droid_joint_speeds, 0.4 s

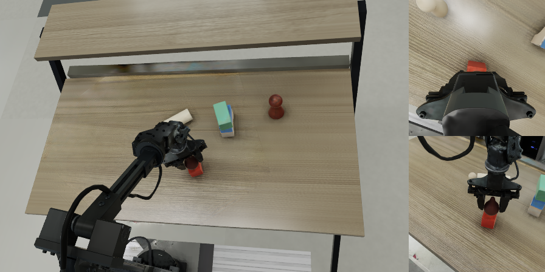R joints -8 -2 38 -2 52 -38, 247 -38 62, 2 -1 -100, 48 -88 2, 31. Camera -2 -249 766, 39 23 -89, 9 -97 -21

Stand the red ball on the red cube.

[-0.01, 0.08, 0.04, 0.00, -0.11, 0.00, 0.58]
